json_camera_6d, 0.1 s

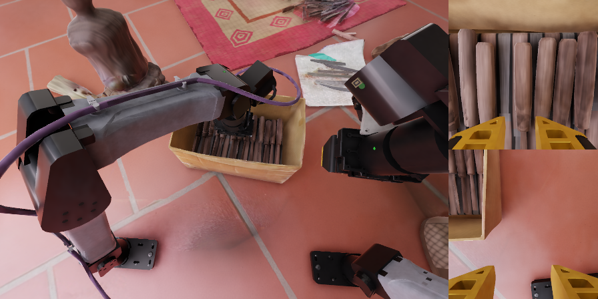R 220 19 333, 10 15 98, 98 13 -12, 38. L 29 -63 542, 7 11 99, 98 15 -9, 20. Camera 559, -4 -43 -90
{"right": {"position": [0.220, 0.019, 0.333], "rotation": [0.142, -0.981, 0.135, 0.985, 0.127, -0.118], "gripper": 0.038}, "left": {"position": [0.029, -0.063, 0.542], "rotation": [0.159, -0.983, 0.094, 0.985, 0.151, -0.088], "gripper": 0.020}}

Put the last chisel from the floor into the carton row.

{"right": {"position": [0.220, 0.019, 0.333], "rotation": [0.142, -0.981, 0.135, 0.985, 0.127, -0.118], "gripper": 0.039}, "left": {"position": [-0.005, -0.092, 0.479], "rotation": [0.046, -0.995, 0.088, 0.997, 0.041, -0.058], "gripper": 0.020}}
